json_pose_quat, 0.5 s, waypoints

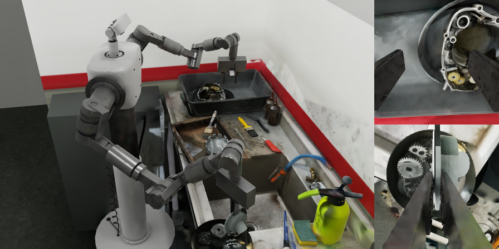R 576 -536 212, 6 1 -100, 68 -74 3, 6. L 540 523 215, -4 21 -98, -99 -17 0, 66. Camera 502 -1558 1305, -9 82 -56, 99 11 0
{"right": {"position": [0.576, -0.536, 0.212], "rotation": [0.004, 0.931, 0.363, 0.031], "gripper": 0.006}, "left": {"position": [0.540, 0.523, 0.215], "rotation": [0.070, -0.760, 0.641, 0.084], "gripper": 0.066}}

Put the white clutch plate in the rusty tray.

{"right": {"position": [0.511, -0.344, 0.224], "rotation": [-0.126, 0.966, 0.221, 0.040], "gripper": 0.000}, "left": {"position": [0.540, 0.523, 0.216]}}
